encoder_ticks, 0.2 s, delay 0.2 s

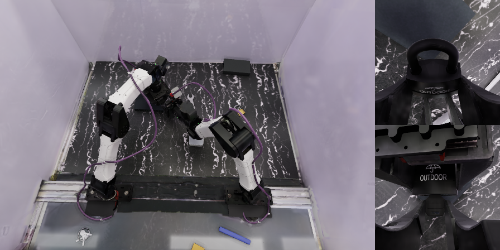R joints 42 121 59 55 -2 7, 412 82 92, 71 70 -12, 69 -72 -11, 25. L joints -25 133 126 -72 -14 -63, 440 109 94, 26 12 -96, 62 -78 7, 55. Camera -130 -46 929, 46 1 -89, 2 -100 0
2524,3422,2725,2669,2023,2123,25,1760,3562,3484,1226,1891,1327,55

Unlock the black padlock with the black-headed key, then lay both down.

2465,3441,2729,2724,1868,2291,0,1756,3555,3480,1217,1905,1326,13
